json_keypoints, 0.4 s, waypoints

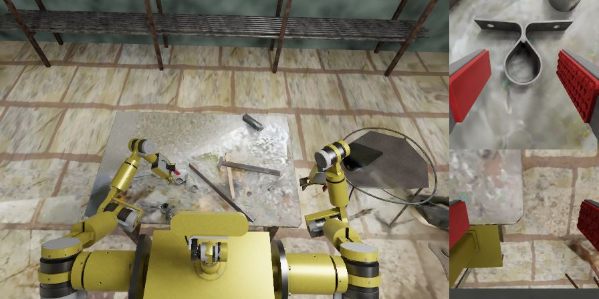R 416 -442 227, 4 -1 -100, -3 -100 0, 83. L 554 211 47, 1 -42 -91, -100 -5 1, 56. Camera -143 -24 1363, 56 -1 -83, 1 -100 2
{"right": {"points": [412.1, -441.4, 346.5, 418.2, -390.6, 226.3, 414.7, -493.6, 226.8]}, "left": {"points": [552.3, 262.0, 155.6, 516.1, 209.3, 47.2, 591.9, 213.2, 46.6]}}

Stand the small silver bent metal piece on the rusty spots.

{"right": {"points": [412.1, -441.4, 346.4, 418.2, -390.7, 226.2, 414.6, -493.6, 226.7]}, "left": {"points": [554.6, 260.8, 133.2, 518.3, 207.9, 24.7, 595.7, 211.5, 24.7]}}
